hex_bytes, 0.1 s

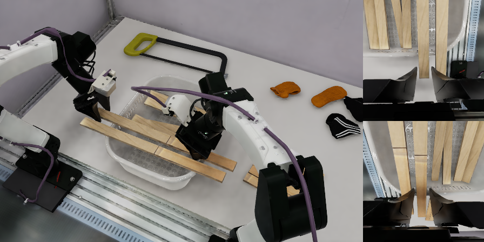R 44 759 517, -43 87 23, 44 -2 90, 38. L -226 764 648, 60 75 -29, -44 1 -90, 41. Camera 904, 0 78 63, 100 0 0

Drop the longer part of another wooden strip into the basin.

80580380180080080093B8008008008008008008B0
